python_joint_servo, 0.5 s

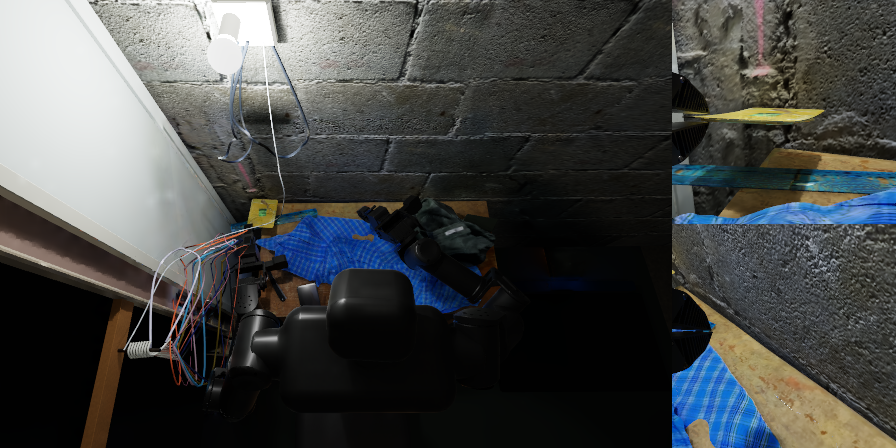R joints -26 -38 50 -117 -129 -15 -50, 478 -30 143, 56 48 -68, -52 -44 -73, 0. L joints 24 20 2 -105 -68 14 1, 451 375 75, 96 17 -23, -23 -3 -97, 7. Camera -36 55 1306, 37 0 -93, -1 -100 -1
right.servo_j([-0.447, -0.664, 0.880, -2.043, -2.251, -0.259, -0.867])
right.gripper.move(0.000)
left.servo_j([0.411, 0.357, 0.035, -1.835, -1.195, 0.236, 0.009])
left.gripper.move(0.007)

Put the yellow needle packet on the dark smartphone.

left.servo_j([0.615, 0.363, -0.012, -2.010, -1.221, 0.284, 0.131])
left.gripper.move(0.000)
